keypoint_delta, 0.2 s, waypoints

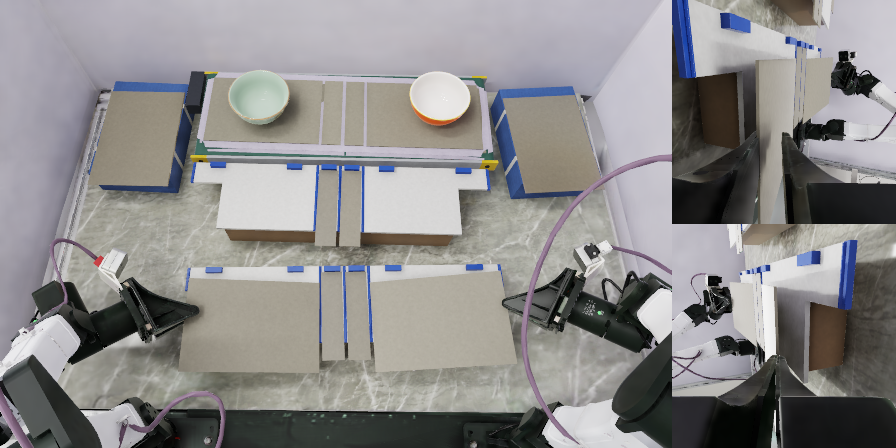R 302 805 216, -79 30 54, 36 93 0, 3. L -250 811 204, 78 28 55, 32 -95 3, 18. Camera 914, 0 91 41, 100 0 0

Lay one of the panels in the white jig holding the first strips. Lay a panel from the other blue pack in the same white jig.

R494523500494480502511521502 L497526505501497502494508504
